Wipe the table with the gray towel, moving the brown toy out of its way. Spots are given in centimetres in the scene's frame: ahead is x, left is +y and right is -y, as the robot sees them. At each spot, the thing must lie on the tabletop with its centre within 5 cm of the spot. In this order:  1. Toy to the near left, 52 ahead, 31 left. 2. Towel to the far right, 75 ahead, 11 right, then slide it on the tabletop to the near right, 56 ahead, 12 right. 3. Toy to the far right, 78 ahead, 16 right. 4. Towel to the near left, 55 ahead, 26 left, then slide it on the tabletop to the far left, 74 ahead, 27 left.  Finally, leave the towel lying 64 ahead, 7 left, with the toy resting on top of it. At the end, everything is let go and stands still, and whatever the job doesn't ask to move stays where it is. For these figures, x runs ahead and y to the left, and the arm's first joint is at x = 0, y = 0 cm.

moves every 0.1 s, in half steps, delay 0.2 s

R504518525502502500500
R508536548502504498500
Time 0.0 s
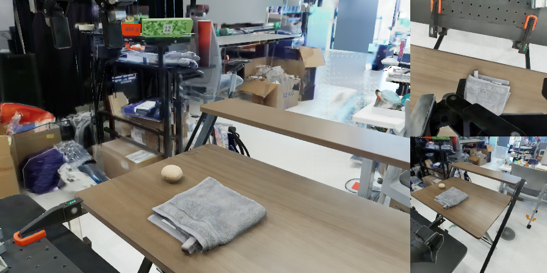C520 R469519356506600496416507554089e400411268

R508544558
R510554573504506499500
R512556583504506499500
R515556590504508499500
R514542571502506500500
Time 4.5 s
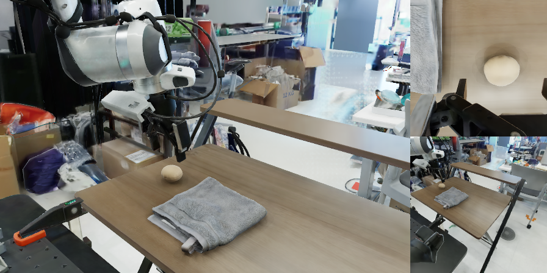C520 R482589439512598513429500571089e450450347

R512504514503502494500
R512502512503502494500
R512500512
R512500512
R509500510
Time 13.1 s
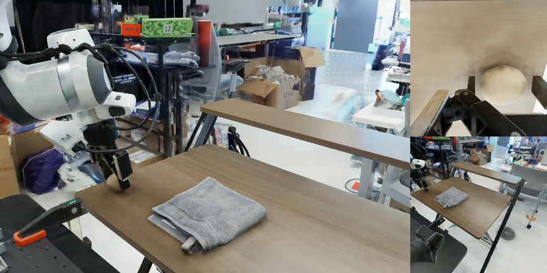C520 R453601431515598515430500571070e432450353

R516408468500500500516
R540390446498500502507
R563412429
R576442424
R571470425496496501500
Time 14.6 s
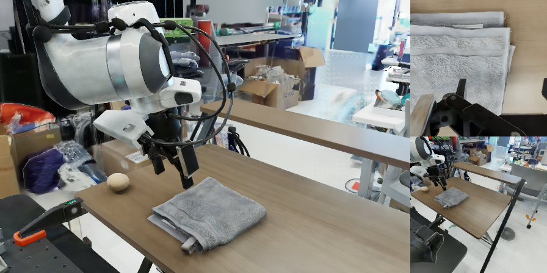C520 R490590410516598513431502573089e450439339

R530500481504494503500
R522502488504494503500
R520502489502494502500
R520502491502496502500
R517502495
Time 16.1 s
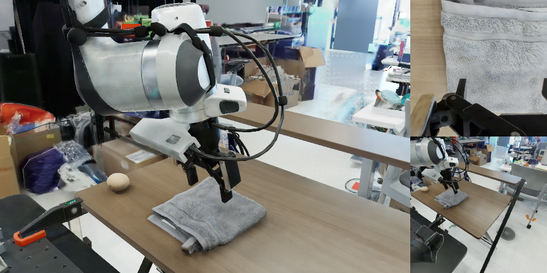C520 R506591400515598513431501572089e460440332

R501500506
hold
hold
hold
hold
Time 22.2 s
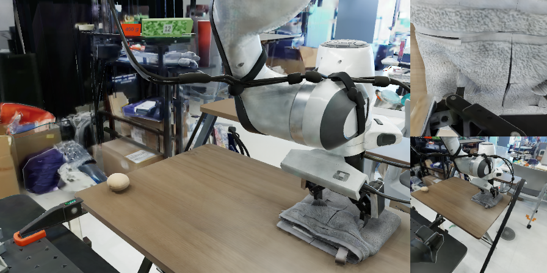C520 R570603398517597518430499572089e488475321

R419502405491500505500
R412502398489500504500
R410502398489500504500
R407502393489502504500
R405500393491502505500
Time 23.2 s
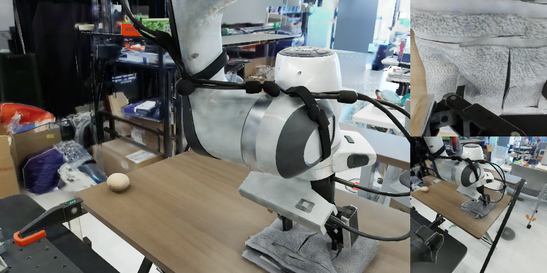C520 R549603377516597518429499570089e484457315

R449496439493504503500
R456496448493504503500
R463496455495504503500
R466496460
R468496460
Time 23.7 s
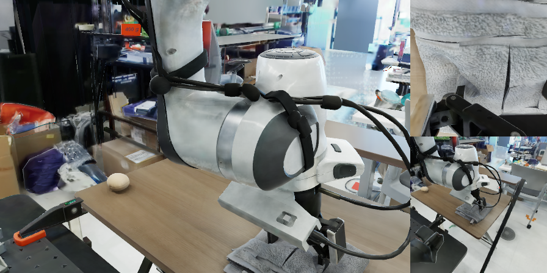C520 R542603369515597516429499570089e483452314

R470498460
R470498460
R474498463
R477498468494504501500
R480498472494504501500
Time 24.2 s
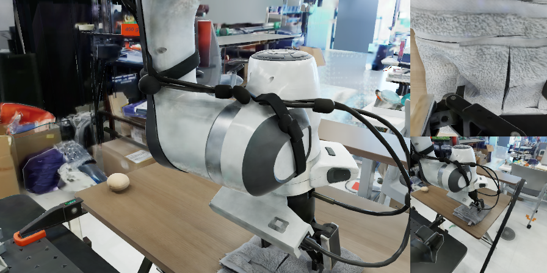C520 R539603366515597517429499570089e482450313

R484498475496504501500
R486498477
R500500500500500500500
R500500500
hold
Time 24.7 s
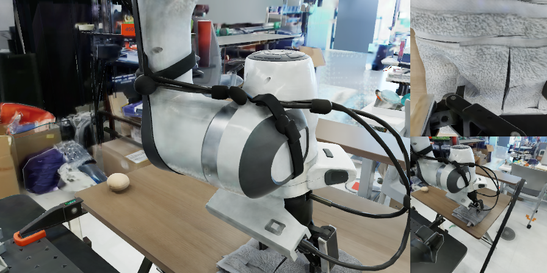C520 R538603364515598516429499570089e482450313

hold
hold
hold
hold
hold
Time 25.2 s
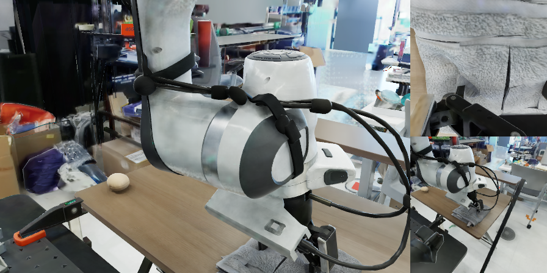C520 R538603364515598516428500570089e482450313

hold
hold
hold
hold
hold
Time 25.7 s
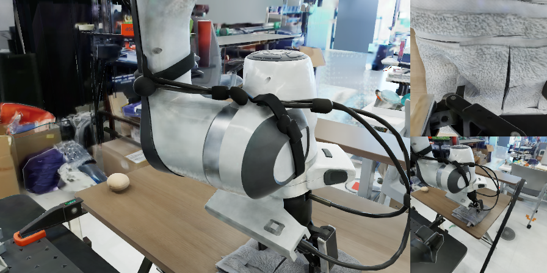C520 R538603364515598516429499570089e482450312

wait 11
R496476497
R491450492
R479414492
R465380488
R439390502
R416412514494500501500
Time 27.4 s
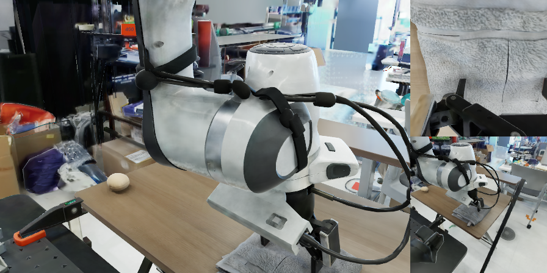C520 R538599366515597518429498570089e481448311

R398440527493502503500
R415464520493502503500
R421476521494502501500
R428482520494504499500
R424484528494504499500
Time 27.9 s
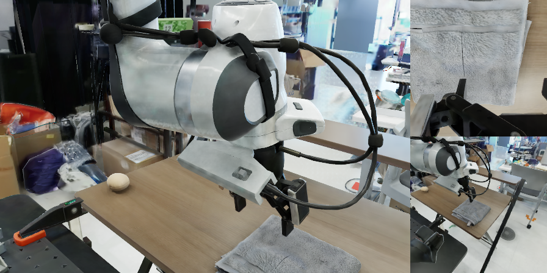C520 R527589373514597519428497569089e473438313

R439480522496504497500
R438478528
R436476532499506496500
R429476537500506498500
R442476529500506498500
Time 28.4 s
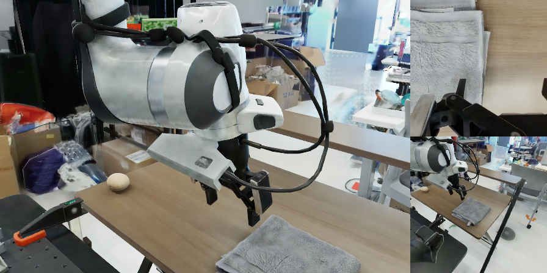C520 R515590381513598516427499569089e467437321

R440476530500506498500
R440476530501506496500
R431478537501506496500
R445476527501506496500
R442478531502506498500
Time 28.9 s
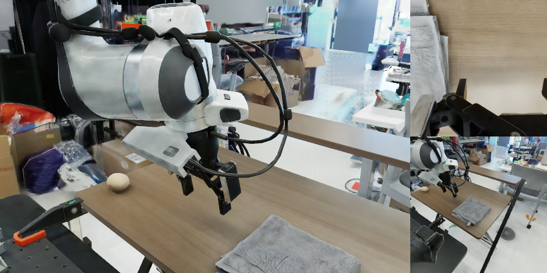C520 R503590390513598515428499569089e460437328

R442478533502506498500
R435480538500506498500
R449480528500506498500
R446482533500506498500
R445482537500506498500
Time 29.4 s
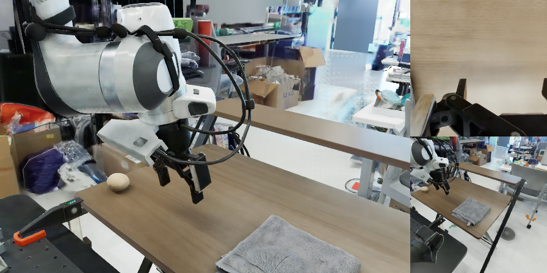C520 R491590399513598515428499569089e452437335

R440484545498506498500
R454486535498506498500
R451488538498506498500
R449492540498506498500
R443496547498506498500
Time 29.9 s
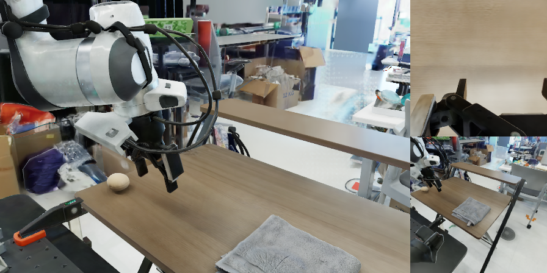C520 R479590408513598516428498569089e444437339

R455496537496506497500
R453498541496506497500
R450498544496506497500
R447498550498506498500
R457496541498506498500
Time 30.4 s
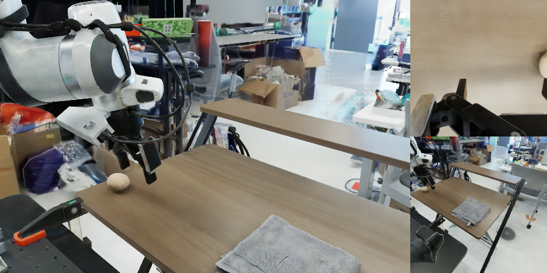C520 R468590417513598516428499569089e437438343

R461496536498506498500
R471496530498506498500
R475496526498506498500
R480496523498506498500
R483496519498506498500
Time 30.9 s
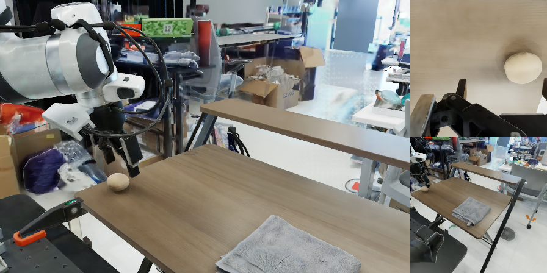C520 R458590424514598516428499569089e431440347

R485494516498506500500
R488494512498506500500
R490492511498506500500
R488492510498506500500
R486494512498506500500
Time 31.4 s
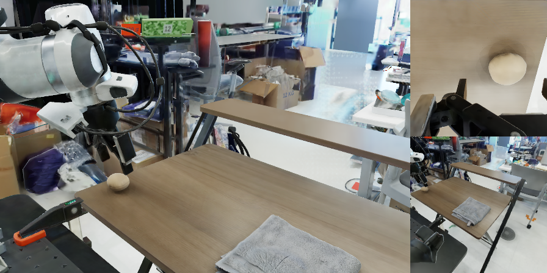C520 R454591428514598516428499570089e429441348

R488494508498506500500
R491494505
R496494501
R500492498
R500492498
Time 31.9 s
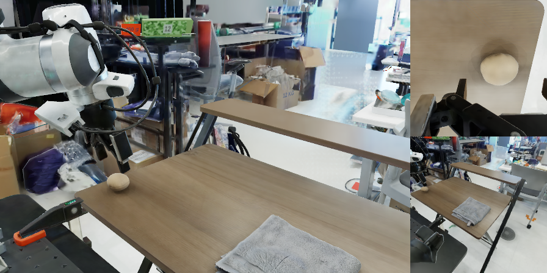C520 R452591430514598516429499570089e427442349

R500490498
R500490498
R500492498
R501492496
R503494496
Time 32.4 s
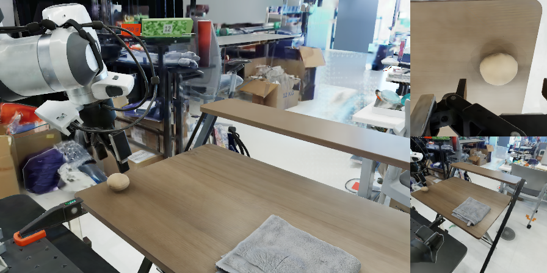C520 R452591430514598515431499572089e426442349

R503494496
R501494496
R501494496
R499494496
R499496496
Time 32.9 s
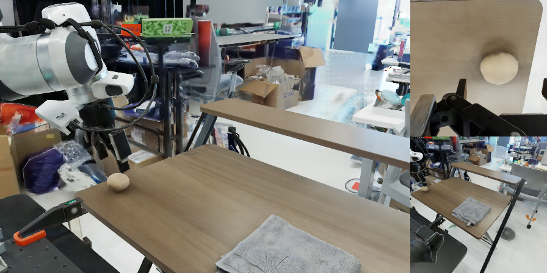C520 R453590430515598515431500572089e426442349

R499498496
R499500496
R499502496
R499502496
hold
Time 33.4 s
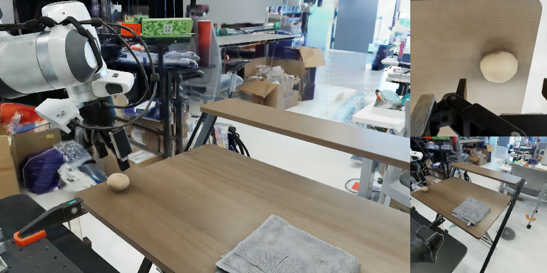C520 R453590430515598515430500572089e426441349

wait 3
R501518504
R501534506
R503544509500498500500
R502544511
R503548517
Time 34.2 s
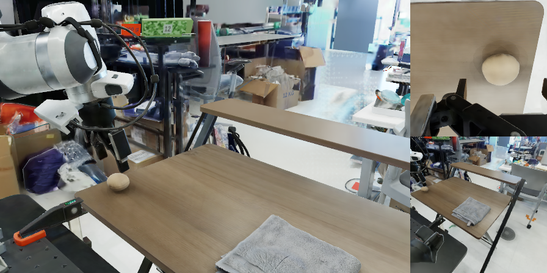C520 R452591429515598514430500572089e426442349

R504546523
R506544527
R506542527
R506542527
R506542527506498499500
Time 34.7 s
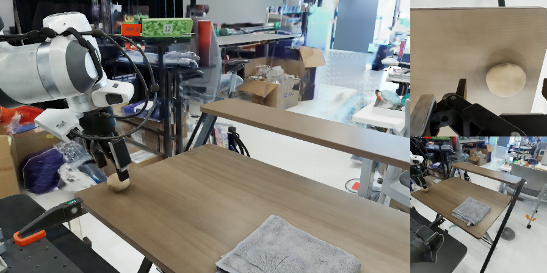C520 R452595428515598512430502571089e426444351

R506540527506498499500
R506536525
R506530525
R506524523504500499460
R506520523504500499460
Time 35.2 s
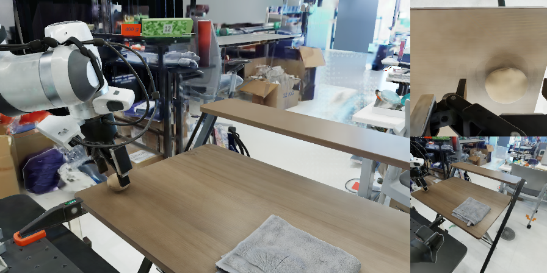C520 R452599428515598513430501571089e426447353

R507520521504500499460
R507520521504500499460
R505520517504500499460
R504516513504500501460
R505510507502500500460
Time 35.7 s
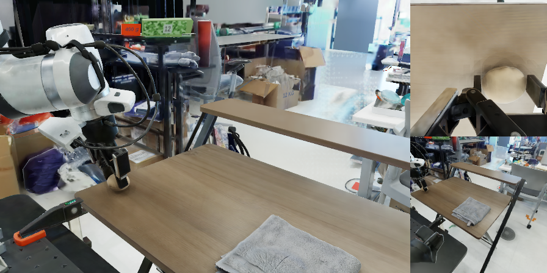C520 R453600430515598514430501571053e426449354

R504502503500500500460
R500502500500500500460
R498502498500500500460
R497502495
R497502495
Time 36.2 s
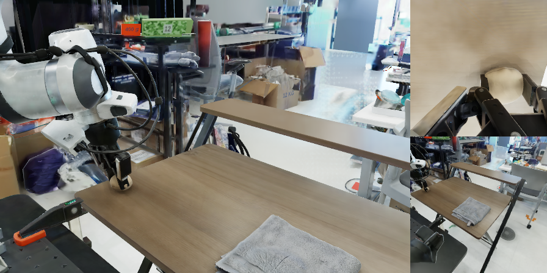C520 R453601432515598515429500571043e427450354

R497502495
R497502495
R497502495
R497502495
R499502496
R499502496
R497502495
R497502495
R499502496
R499502496
R496466489
R493430483
R519400469
R546376455
R574392446
R590416438
R592444438494498501490
R557464451493498503490
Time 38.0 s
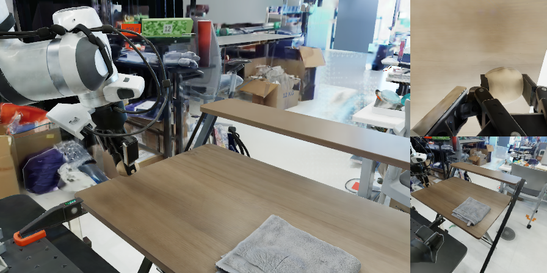C520 R461590430516597517430498572043e429443349

R551474460493496503490
R553476464493496503490
R565474464495496503490
R550474470
R558472471
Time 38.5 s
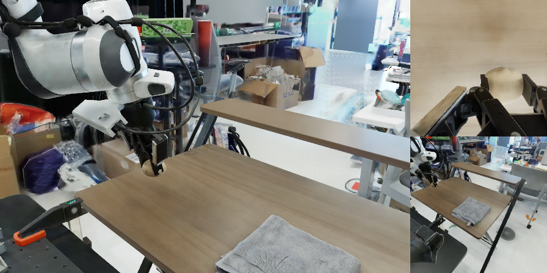C520 R476588423516597516430499572043e438440345

R561472474
R573470476
R554470483
R560472482
R564476480
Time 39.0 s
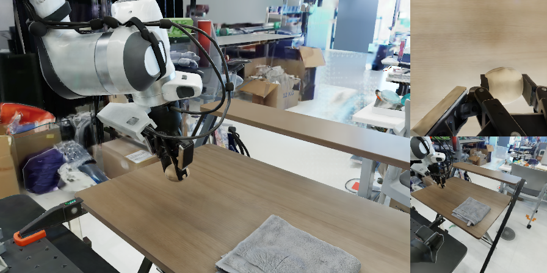C520 R489588417515597516430499572043e446440342

R575478476
R558480483
R562482482
R566486483
R576488482
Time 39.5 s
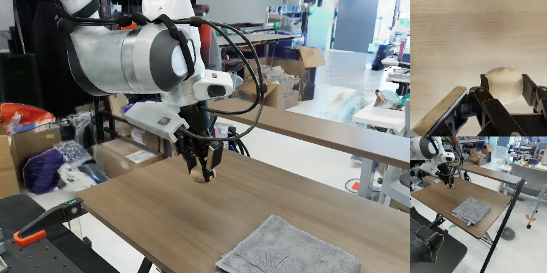C520 R503586413516597516430499572043e453440338

R559490488
R563490486
R567490487
R578490485
R559488490
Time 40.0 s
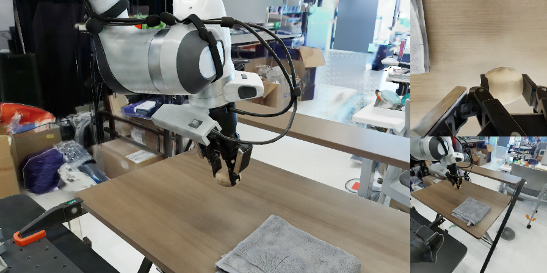C520 R516586408516597516430500572043e459442334

R565488489
R567490489
R580488485
R561488490
R565490489
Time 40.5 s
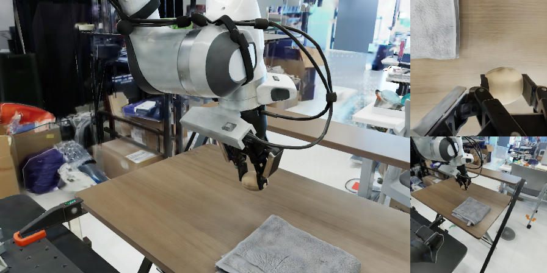C520 R529586404516597515430500572043e466445331

R569490489497498504490
R581488487
R562488492
R566488491
R571490490
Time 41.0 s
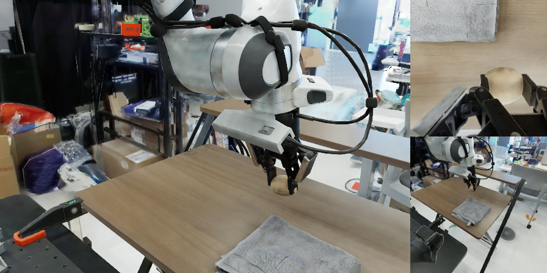C520 R542586400516598515430501572043e471448328

R581488487
R564488493
R568488493
R572488492
R583488490
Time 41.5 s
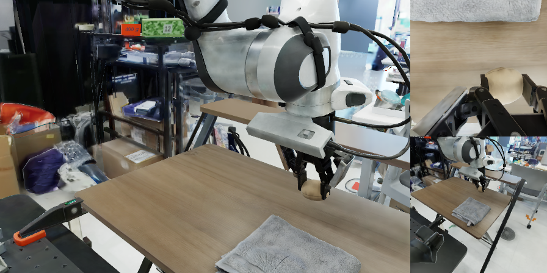C520 R556586395517598514431501572043e477453325

R566488495
R570496494
R574504496
R582508496
R575526502
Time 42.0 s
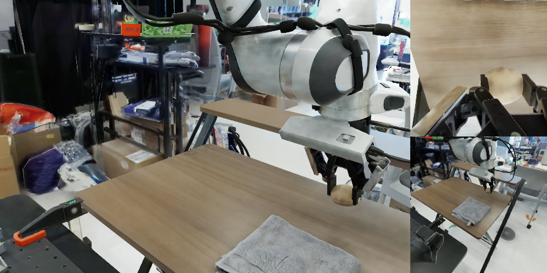C520 R568587391516598514431501572043e482459322

R559538508
R544542516
R533538520
R525524520
R521514520
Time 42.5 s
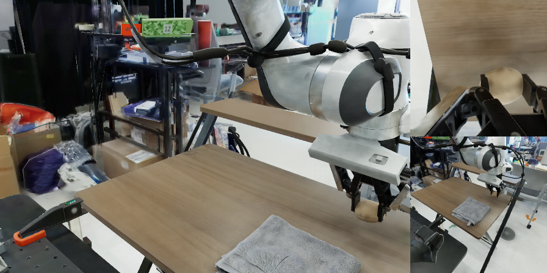C520 R579595389516598514431501572043e486471322

R517506517
R513500516
R511500516
R510500516
R508502515
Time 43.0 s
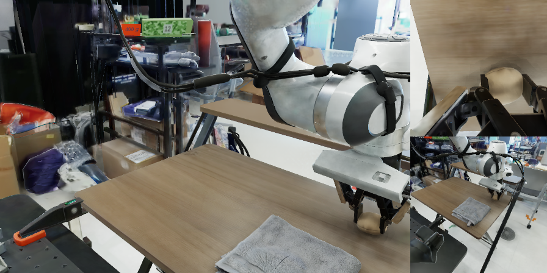C520 R581601390516598514431501572043e487479323

R506504513
R502504512
R500504510
R498504510497496504527
R497502508497496504527
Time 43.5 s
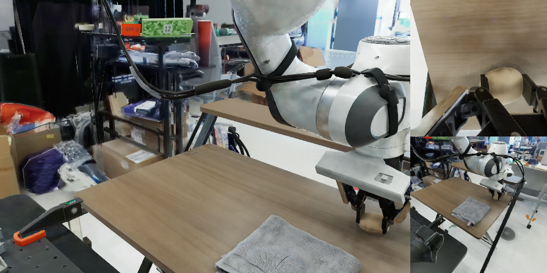C520 R583601391516598515431501572043e488482323

R497502508497496504527
R497500508497498504520
R502490511498498502512
R505484509
R503484505
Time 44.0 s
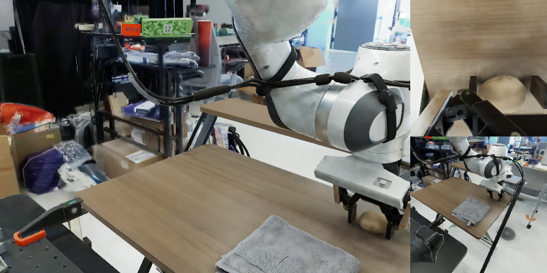C520 R582604392515598514430500571068e488483323

R502490498
R499496494
R499500494
R499500494
R499500494
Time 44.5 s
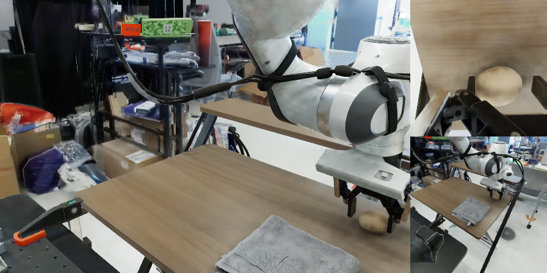C520 R583602393515598514430500571070e487484324

R499500494
R499500496
R496498497
R496498499
R496498499
R496498499
R496498499
hold
R498496500
R498496500
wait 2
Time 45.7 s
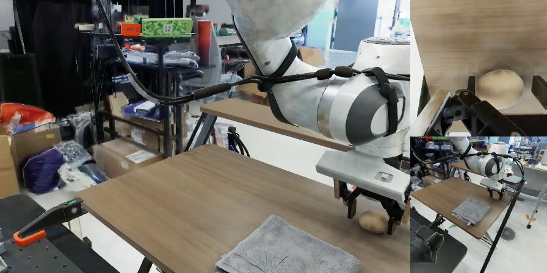C520 R582602392514598513430501571070e487484324

hold
hold
hold
hold
hold
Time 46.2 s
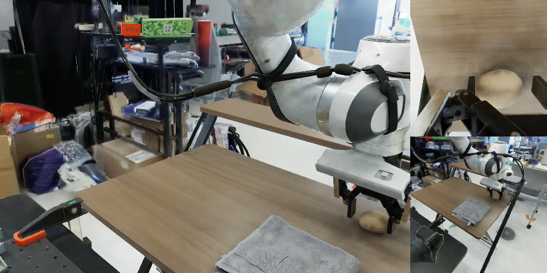C520 R582602392514598513429501571070e487482324

R495464495502500498519
R488428488502500498519
R455410466502500500516
R424402445500500502507
R402432429
R391462423
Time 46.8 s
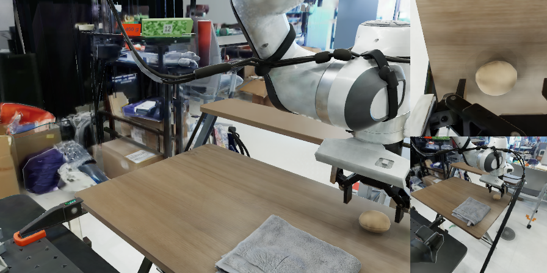C520 R581594391516598514429501571089e486475323

R389486426
R414496447
R417500453502502500500
R420498456
R415498453
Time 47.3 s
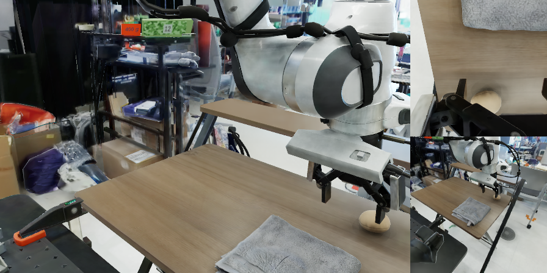C520 R566589380515598513429501570089e482455318

R433496464
R431494464
R429492464
R425494461
R438494471
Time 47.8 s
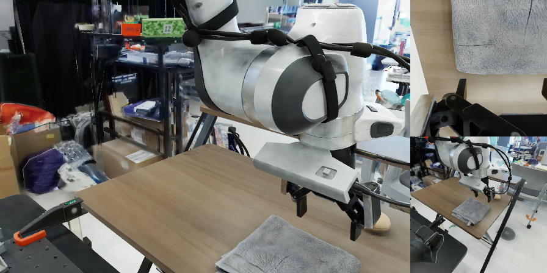C520 R553591371515598513430501571089e478447316

R445492477
R454492482
R460492487
R465492490
R472492495
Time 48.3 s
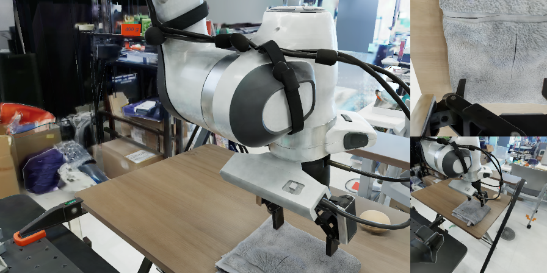C520 R542591363515598513430501571089e475441314

R478492500
R483492503504500499500
R485494506
R485494506
R487494506
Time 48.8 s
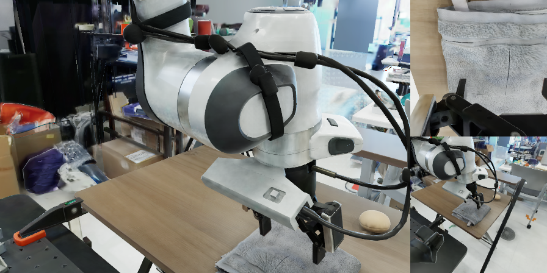C520 R536592360515598513430501572089e474439313

R492494509
R498492512
R502492514
R503492517
R505494517
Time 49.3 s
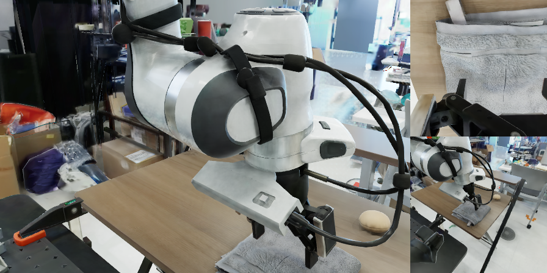C520 R534592358515598513431501572089e473438313

R505494517
R505494517
R503496517
R502498512
R503500509
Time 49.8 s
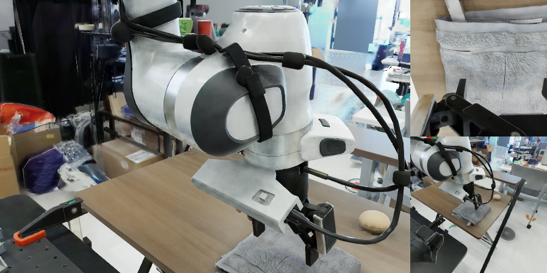C520 R534591359515598514431501572089e473438312

R504502503
R504504501
R502504500
R502504502
R500506502
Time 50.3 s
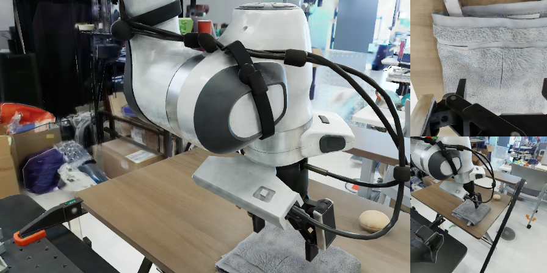C520 R534590360516598515430500572089e473438312

R500506502
R500506500
R500506500
R500506500
R500504500
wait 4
